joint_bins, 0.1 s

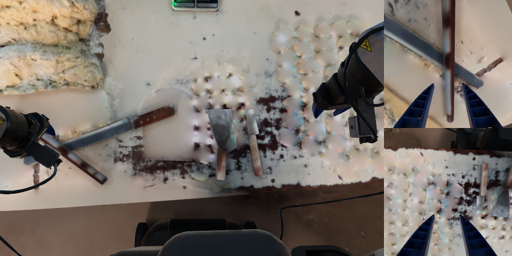R joints -124 -81 113 -89 57 -89 -71, 355 -325 202, -19 -2 -98, -9 100 -1, 43. L joints -33 93 -27 -104 -86 -85 14, 325 402 91, -1 -3 -100, -81 58 0, 49. Camera 188 4 892, 20 -1 -98, -3 -100 0

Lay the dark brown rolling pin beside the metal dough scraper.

128 128 128 128 128 128 128 108 130 127 128 128 127 130 128 145
